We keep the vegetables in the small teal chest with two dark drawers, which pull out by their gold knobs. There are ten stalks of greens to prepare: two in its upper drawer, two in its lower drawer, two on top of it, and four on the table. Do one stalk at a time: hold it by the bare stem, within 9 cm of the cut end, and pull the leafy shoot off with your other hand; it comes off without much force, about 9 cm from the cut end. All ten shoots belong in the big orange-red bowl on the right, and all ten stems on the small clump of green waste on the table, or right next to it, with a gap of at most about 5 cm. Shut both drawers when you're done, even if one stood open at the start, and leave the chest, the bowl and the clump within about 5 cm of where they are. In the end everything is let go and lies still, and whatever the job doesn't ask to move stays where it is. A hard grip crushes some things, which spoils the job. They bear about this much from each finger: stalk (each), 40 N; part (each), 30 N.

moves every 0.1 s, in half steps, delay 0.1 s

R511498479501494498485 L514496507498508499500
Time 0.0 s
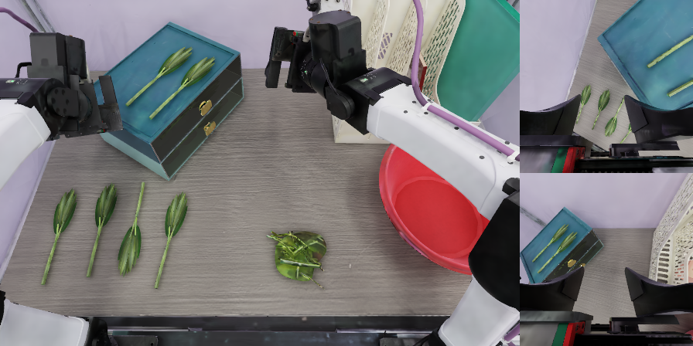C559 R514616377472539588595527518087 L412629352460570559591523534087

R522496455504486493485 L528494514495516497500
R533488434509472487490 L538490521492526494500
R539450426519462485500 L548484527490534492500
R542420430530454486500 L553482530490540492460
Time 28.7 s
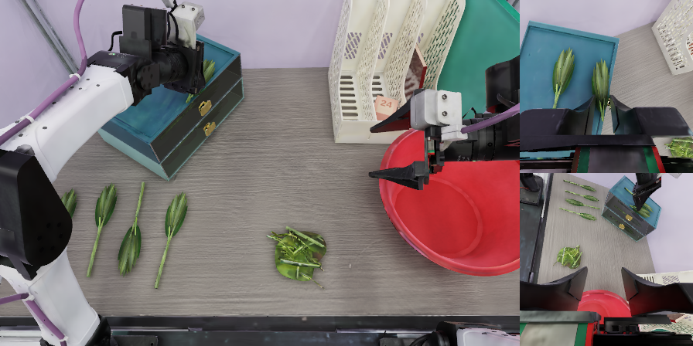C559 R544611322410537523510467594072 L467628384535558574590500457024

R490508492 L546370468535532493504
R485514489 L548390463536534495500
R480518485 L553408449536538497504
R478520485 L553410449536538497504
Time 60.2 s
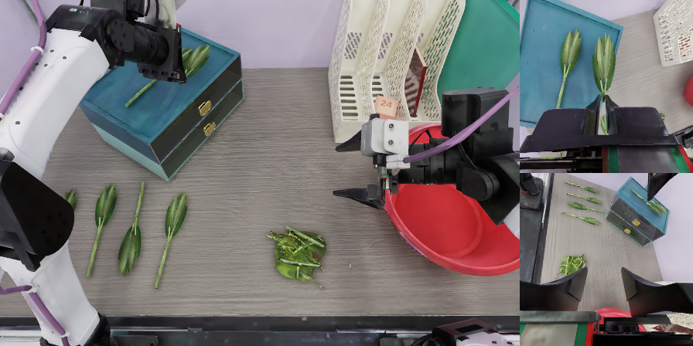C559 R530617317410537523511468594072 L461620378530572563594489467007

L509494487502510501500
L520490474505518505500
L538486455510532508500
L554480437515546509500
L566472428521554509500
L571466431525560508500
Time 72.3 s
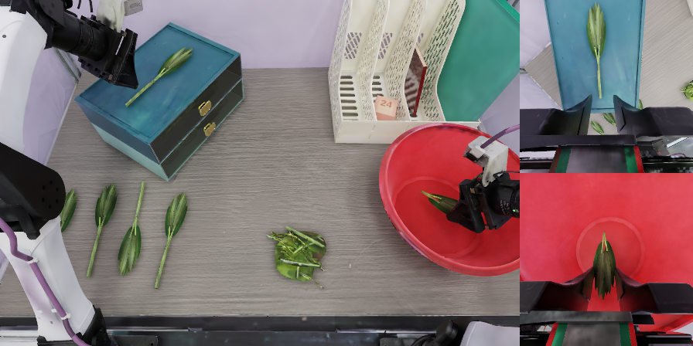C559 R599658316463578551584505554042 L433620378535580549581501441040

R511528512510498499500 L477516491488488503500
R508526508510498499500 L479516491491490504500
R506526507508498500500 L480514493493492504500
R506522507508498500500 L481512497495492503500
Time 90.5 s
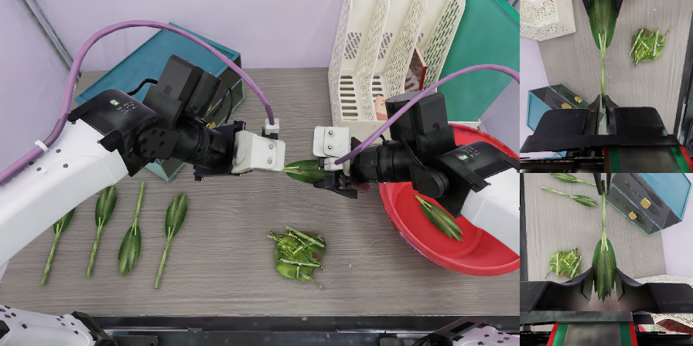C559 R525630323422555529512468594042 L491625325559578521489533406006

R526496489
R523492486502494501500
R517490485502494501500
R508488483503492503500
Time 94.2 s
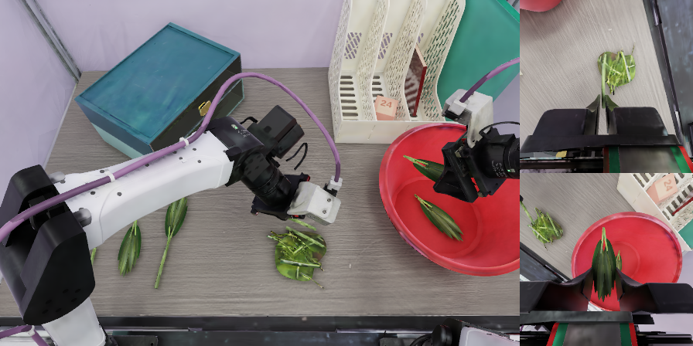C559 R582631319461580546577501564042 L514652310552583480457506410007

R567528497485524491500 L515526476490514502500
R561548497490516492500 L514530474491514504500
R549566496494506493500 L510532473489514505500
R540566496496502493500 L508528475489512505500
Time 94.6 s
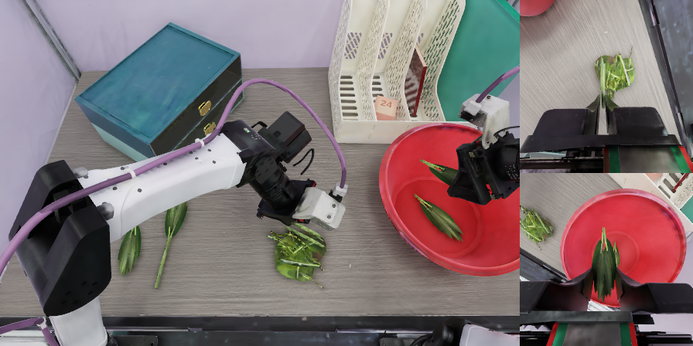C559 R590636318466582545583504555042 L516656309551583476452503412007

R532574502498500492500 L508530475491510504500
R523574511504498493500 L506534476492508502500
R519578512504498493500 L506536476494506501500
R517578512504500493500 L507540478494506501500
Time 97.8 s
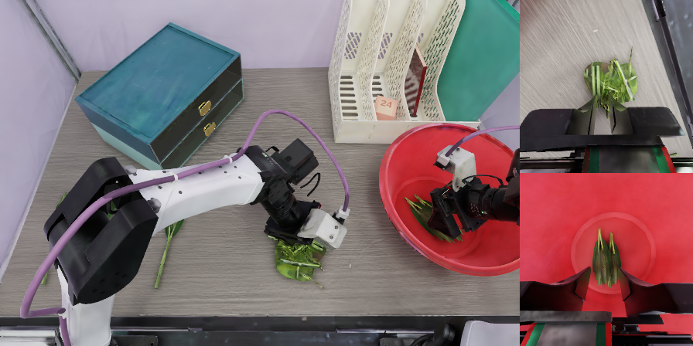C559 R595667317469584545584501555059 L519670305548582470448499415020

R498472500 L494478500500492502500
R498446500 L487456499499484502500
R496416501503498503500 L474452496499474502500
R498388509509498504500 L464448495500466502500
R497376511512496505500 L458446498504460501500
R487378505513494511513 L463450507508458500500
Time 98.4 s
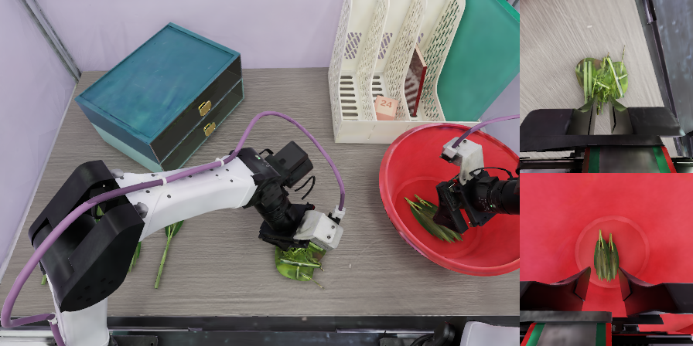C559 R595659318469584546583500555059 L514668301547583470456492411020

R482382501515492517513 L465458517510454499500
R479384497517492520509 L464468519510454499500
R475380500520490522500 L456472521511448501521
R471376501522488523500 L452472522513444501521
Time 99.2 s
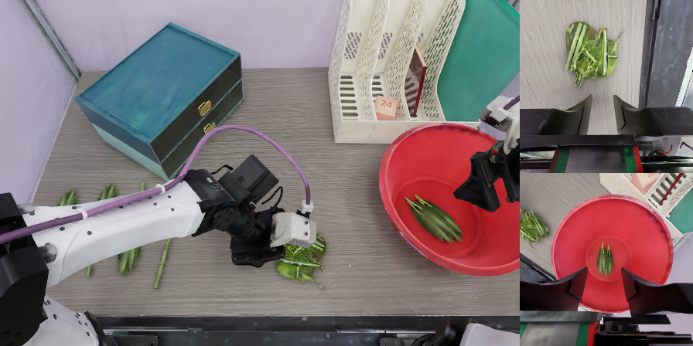C559 R594632320458573554580501561071 L499664295550586488495489401040

R481444499511494512500 L437480522513434501500
R483460496509496510500 L440476523513432501500
R487466497508498508500 L440478525513432501500
R489466499508498506500 L438482524513430501500
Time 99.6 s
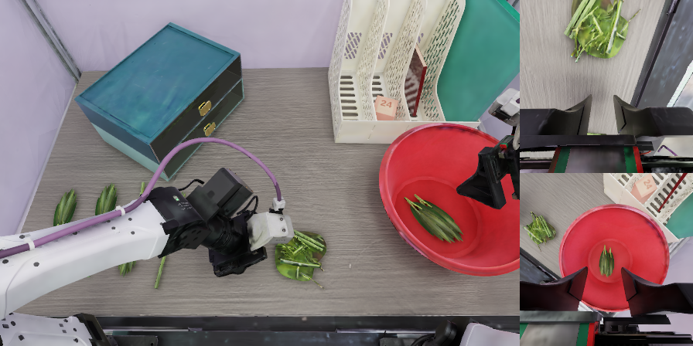C559 R593629320456571554579502562071 L488664293548588502522490403040

R490466501508498506500 L436484522513430501500
R492470500507498504500 L435484520513430503500
R494478500507500502500 L435484520511430503500
R496488499 L430486518509430504500
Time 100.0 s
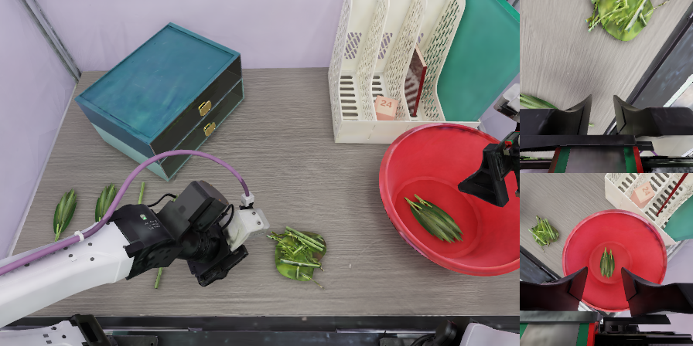C559 R592626320454568556578502562071 L478663291543589516548492413040

R498496499 L423490513508430506500
L418494510506430509500
R502504501 L418494508506430509500
R502504501 L417494506506430509500
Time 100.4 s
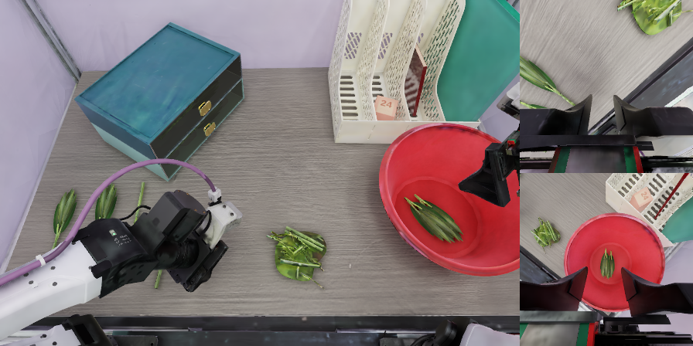C559 R591625320453568557578501563071 L468663290536590526571492430040

R502504501 L415496505507430511500
R502504501 L419496504507434511500
R502504501 L420496504507438511500
L440496509506452509500
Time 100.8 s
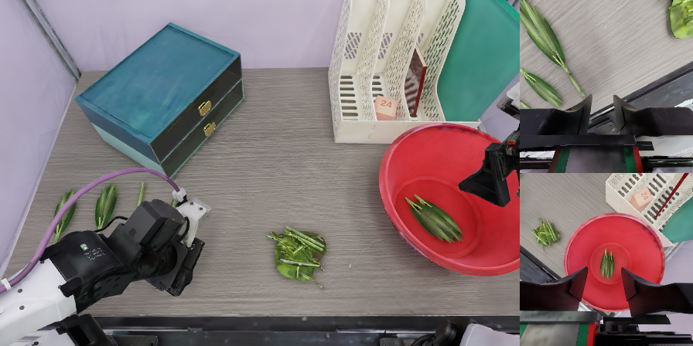C559 R591625320453568557578501563071 L458663288525591533588494452040

L445496510506458509500
L449498511506462509500
L455498509508466508500
L457496511508468508500
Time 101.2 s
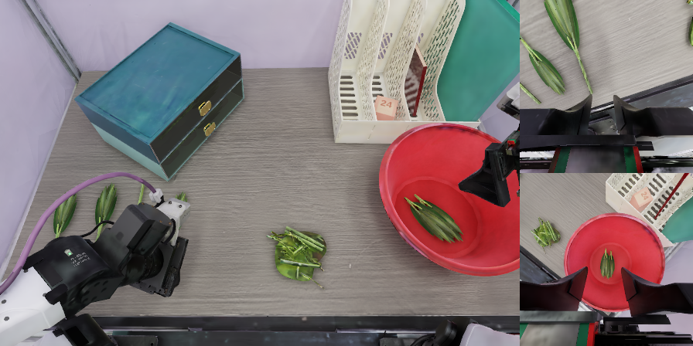C559 R591625320453568557578501563071 L453663287518592535594495465040

L462494512510472508500
L462494512508472508500
L466494513510476508500
L466496513510476508500
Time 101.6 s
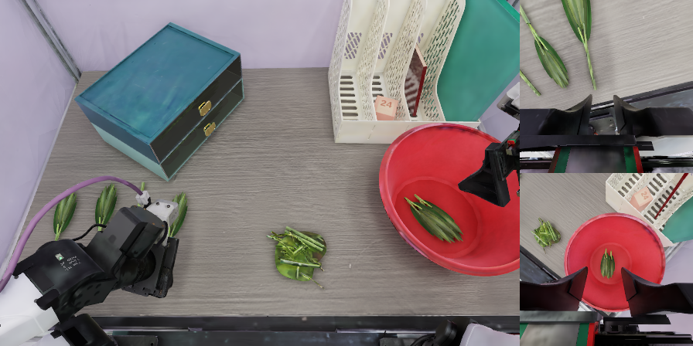C559 R591625320453568557578501562071 L450663286514592536596495474040

L464496513511476510500
L462496514509476510500
L469494516510480508500
L475494517510484508500
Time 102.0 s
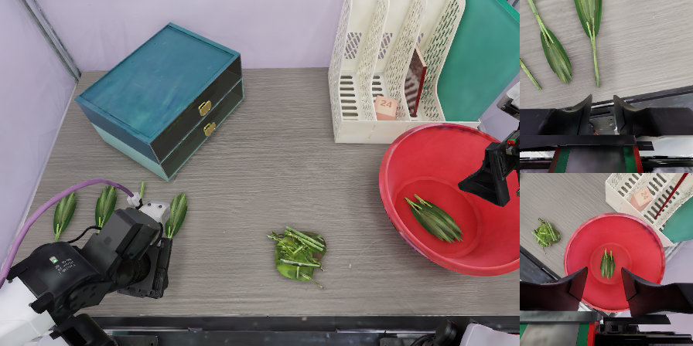C559 R591625320453568557578501562071 L447663285511593536598496480040

L480494517510488508500
L482494517510488508500
L482494517510490508500
L482494517510490508500
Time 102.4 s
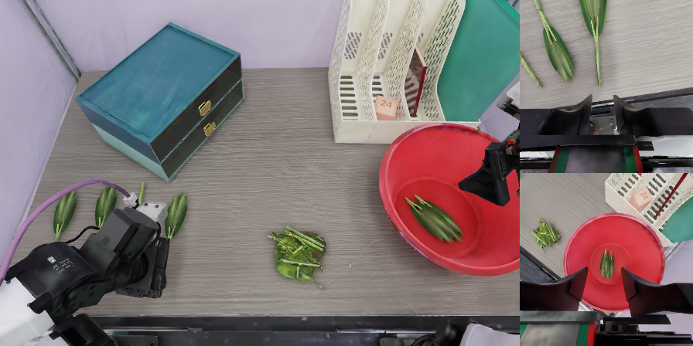C559 R591625320453568557578501562071 L447663285509593536598497482040

L485494516510492506500
L489494513507494504500
L494496510505496503500
L497498505
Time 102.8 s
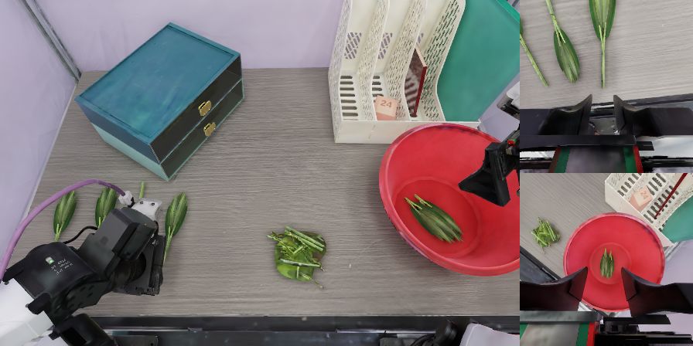C559 R592625320454568557578501562071 L445663287506592540599500486040

hold
hold
L504498501
L504498501
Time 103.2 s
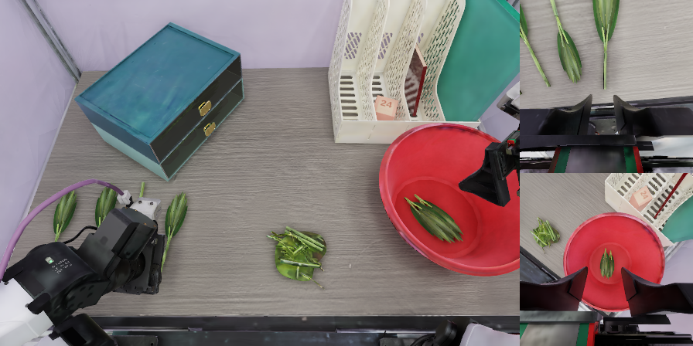C559 R592625320454568557578501562071 L444662287504591541599501487040

L504498501
L504498501
L504498501
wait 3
L505514511
L509530520
L510542524
L508550523501504498500
L506538515501506498500
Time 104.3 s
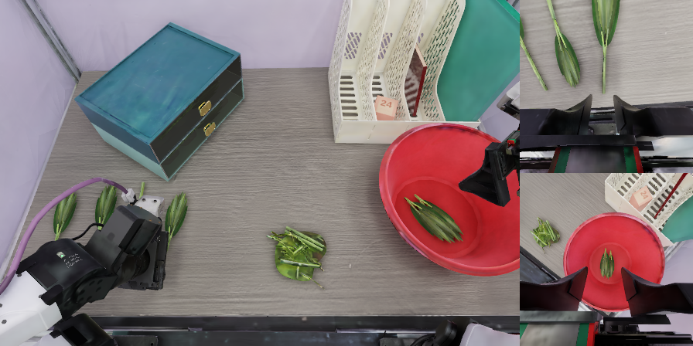C559 R592625320454568557578501562071 L445666289503592540599502488040

L508530515505506495500
L510526514505506495500
L506528507501506498500
L503528503
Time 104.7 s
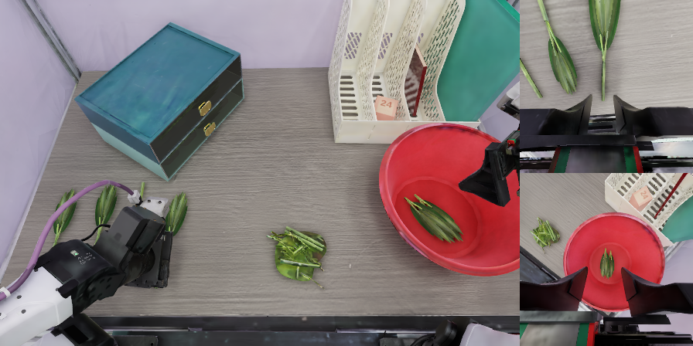C559 R592625320454568557578501562071 L445670291504591541599501488040

L503526505
L503526503
L500522502
L500520500
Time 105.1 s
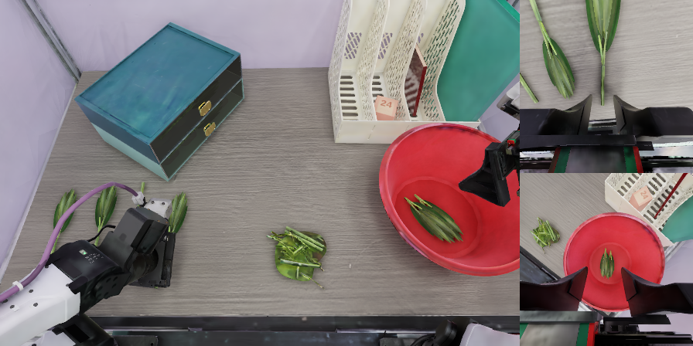C559 R592625320454568557578501562071 L446674292504591541599501487040

L500522502
L500524500
L500520498
L500512498
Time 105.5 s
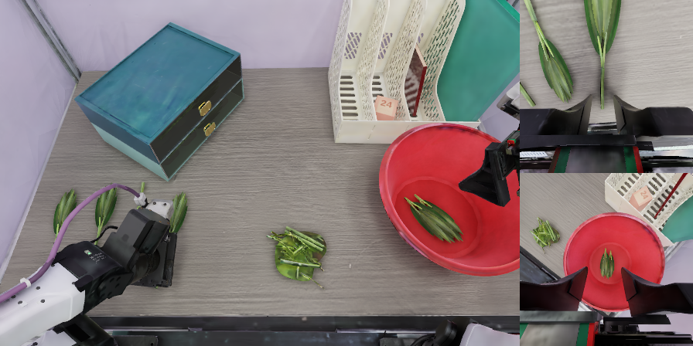C559 R592625320454568557578501562071 L446675293505591541599501487040

L499510494
L496510493
L496512493
L496510493
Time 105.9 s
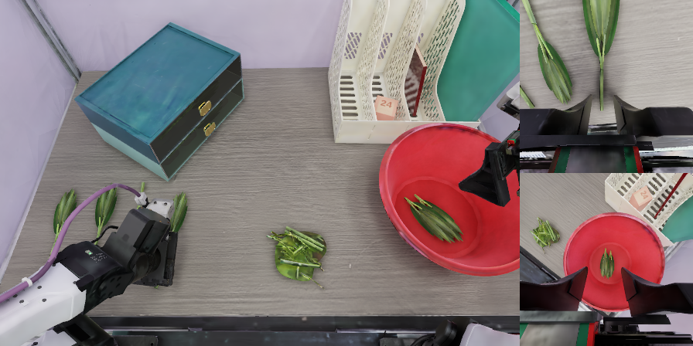C559 R592625320454568557578501562071 L446675293505591542599500487040

L496510491
L495510489
L495510489
L495510489
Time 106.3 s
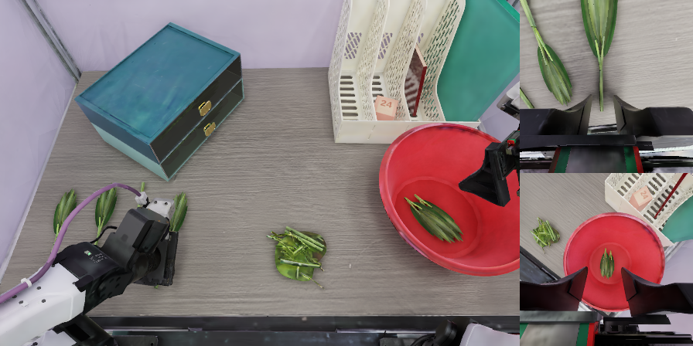C559 R592625320454568557578501562071 L447675294506590543599500485040

L495510489
L495510489
L493510489
L495508489496500501492
L495504489496500501492
L493504489496498501484
L495504487494498501484
L495504487494498501484
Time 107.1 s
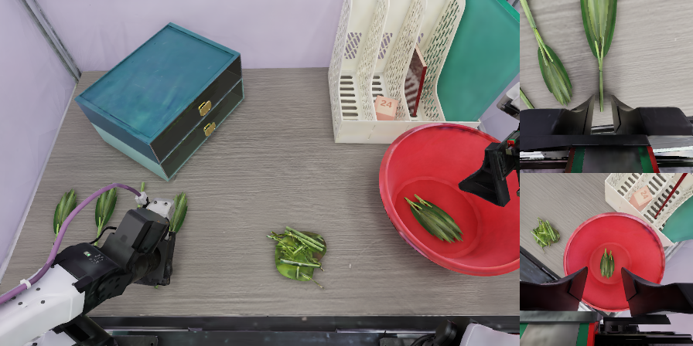C559 R592625320454568557578501562071 L447675294507590543599500485022

L495504487494498501486
L493504487495498503489
L493504487495498503494
L491504488495498503500
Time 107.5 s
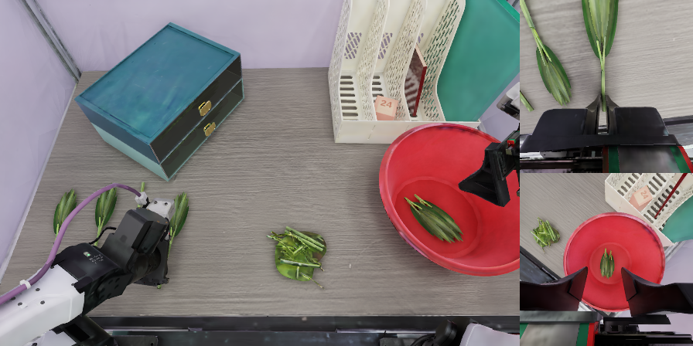C559 R592625320454568557578501562071 L447675294508590543599499485006

L491504490495498503500
L491504490495498505500
R483494498504492501500 L491492490495498505507
R466490494506484500500 L491480490495498503500
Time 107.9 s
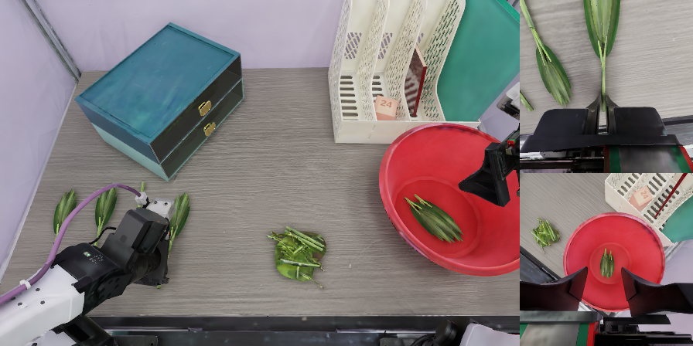C559 R592625320454568557578501562071 L447675294508590543599499485006

R442484492512476499500 L494454493500514506500
R423474490516468498500 L500430500506528507500
R412466487520462499500 L517406518512544505500
R411460489524460498500 L533394533517554502500
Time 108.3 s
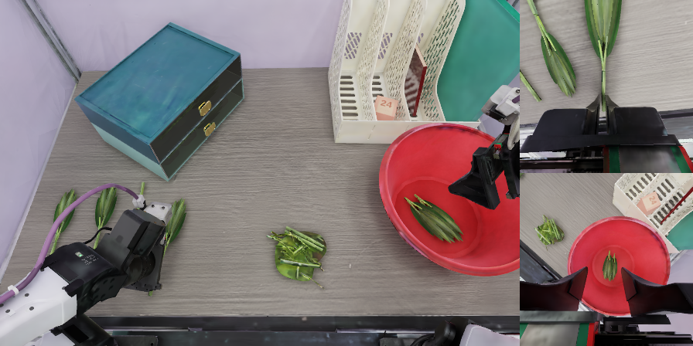C559 R585625319450568554572499569071 L444672290505592539598503481006

R412464487523460500500 L548398542517560502500
R410468486521460501500 L556404542517564504500
R412466487521462503500 L566414547517564504500
R412466487521462503500 L571418552517564504500
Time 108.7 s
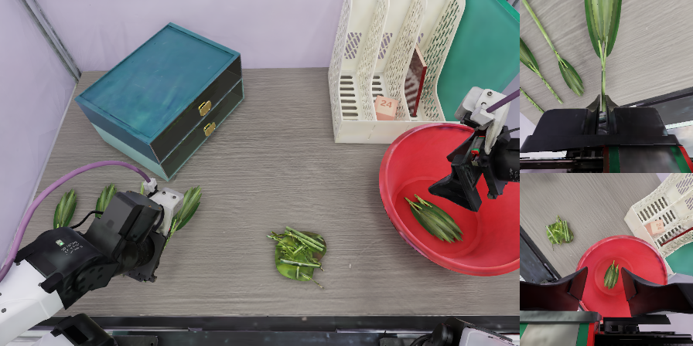C559 R572621318440564548557491582071 L449658294512591541589508454007

R413464489523462502500 L579422559519564501500
R416464492525462502500 L582424562520564499500
R416464494525462502500 L588426562520564499500
R416464494525462502500 L590426564520564497500
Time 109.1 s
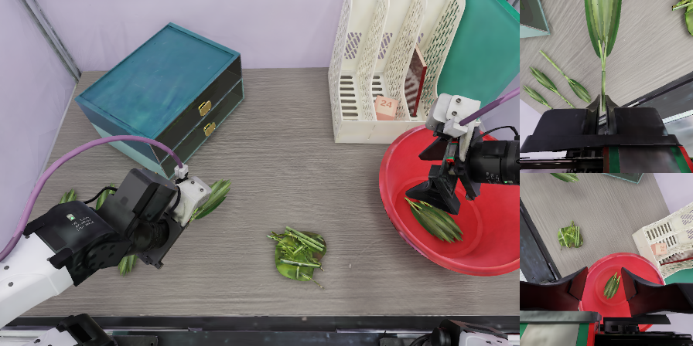C559 R559618316433561541541485590071 L457651301519590539572514433007

R417466496525462502500 L593426565522566497500
R417466496527462501500 L593426565522566497500
R423468499527466501500 L592426563522566497500
R426470502527468501500 L596426560522566497500
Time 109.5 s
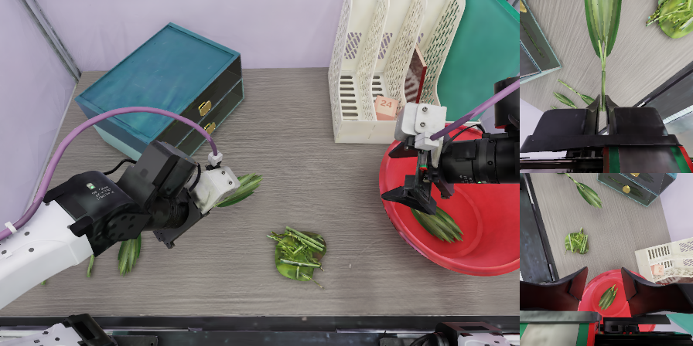C559 R547616314426559532523478595071 L466644308526590536551520416007

R435476506523474502500 L595426559521568495500
R443484510521478501500 L595424557519568495500
R452494514517488502500 L592428553519564495500
R459502517513494501500 L586432548519560495500
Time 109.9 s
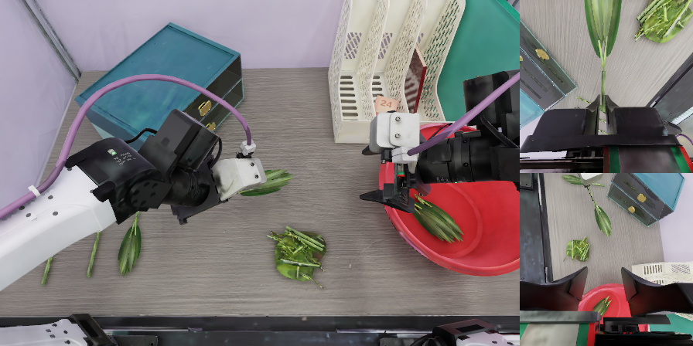C559 R538614313422556527512471595071 L475638315532589533528524407007

R471506518508500500500 L571444536517550494500
R478502520506502500500 L563450529515542492500
R483502521506504500500 L558452527512536491500
R484504518 L556452525512532491500
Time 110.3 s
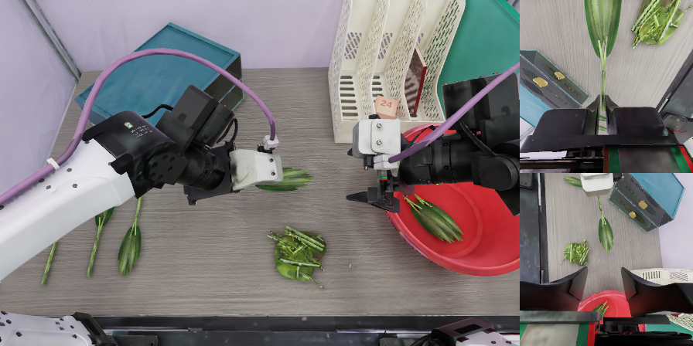C559 R534616314421556526509469595071 L481634320536589529509527404007

R485504516 L553454524512528489500
R487502516 L549458521512526489500
R489502515 L548460519512524489500
R489502515 L548460519512524489500
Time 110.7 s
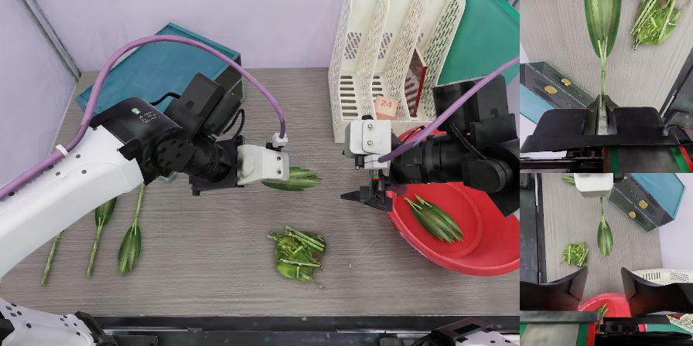C559 R532618315421556527510469595071 L484632322537589526499528404007

R487502514 L550458520511522487500
R489500513 L548458519511520487500
R490500511 L545462515509516487500
R494496510 L540466513509514487500
